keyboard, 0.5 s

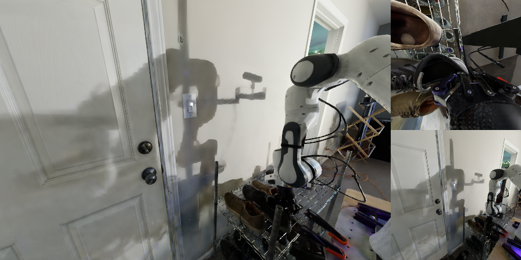R 453 605 485, 8 97 -24, 32 -25 -91, 17. Camera 476, -1 26 96, 100 4 0

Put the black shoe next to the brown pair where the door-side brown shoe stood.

> d1 f6 s1 k1 x17
